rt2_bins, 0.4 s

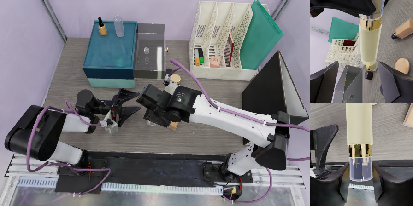R 162 17 182, 45 21 -87, -21 -92 -33, 38. L 233 85 168, -2 -100 3, -36 -2 -93, 67. Camera -128 7 834, 48 1 -88, 4 -100 1

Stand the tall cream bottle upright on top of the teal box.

0 128 129 129 130 127 128 255 128 128 128 128 128 128 56
